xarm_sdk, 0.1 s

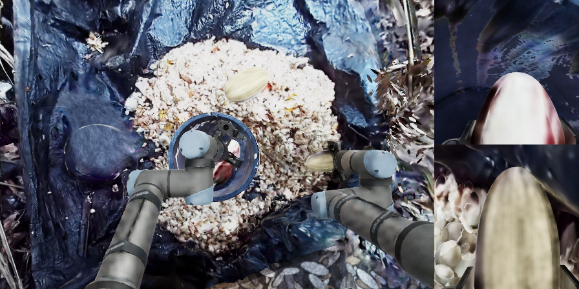R 491 -482 47, 30 -1 -95, -94 15 -30, 87. L 604 -116 109, 8 -36 -93, -80 -58 16, 85. Camera 344 1 1057, 31 -9 -95, -28 -96 0
right.set_servo_cartesian([491.1, -482.1, 46.6, -162.7, 2.2, -98.1])
right.set_gripper_position(844)
left.set_servo_cartesian([603.9, -115.8, 109.5, 170.4, -19.8, -50.5])
left.set_gripper_position(822)

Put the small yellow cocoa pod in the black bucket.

right.set_servo_cartesian([488.2, -498.1, 45.5, -162.9, 2.2, -98.1])
right.set_gripper_position(451)
left.set_servo_cartesian([608.6, -113.4, 64.8, 170.3, -19.9, -50.5])
left.set_gripper_position(424)
